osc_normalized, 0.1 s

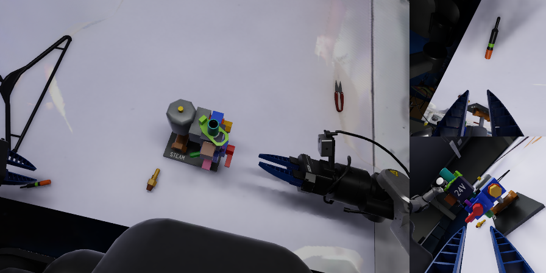R 345 -115 125, 8 100 4, 70 -3 -71, 39. L 200 435 104, 6 -45 -89, 81 54 -21, 29. Camera 127 -17 776, 36 8 -93, 22 -98 0

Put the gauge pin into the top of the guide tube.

[0.000, 0.000, 0.000, 0.000, 0.000, 0.000, 0.22, -0.009, 0.010, -0.014, 0.022, -0.008, -0.009, 0.43]
